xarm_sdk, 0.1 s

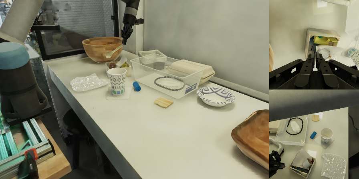R 616 170 180, -41 -8 -91, -21 -96 18, 3. Camera -58 -685 406, 59 67 -46, 74 -67 -2
arm.set_servo_cartesian([616.3, 170.4, 180.4, 168.7, 22.0, -16.8])
arm.set_gripper_position(34)

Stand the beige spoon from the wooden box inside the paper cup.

arm.set_servo_cartesian([615.9, 171.3, 189.1, 168.9, 21.6, -16.7])
arm.set_gripper_position(0)
